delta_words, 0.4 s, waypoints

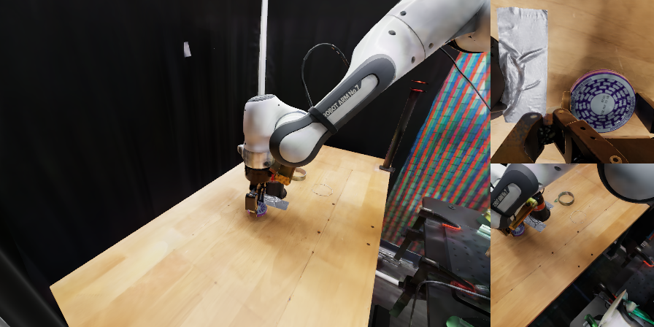R 43 432 496, 1 100 0, -37 0 -93, 67. Camera 460, 0 48 88, 100 -1 0

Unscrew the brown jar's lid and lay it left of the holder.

R left 10 down 17 cw 1 close 41
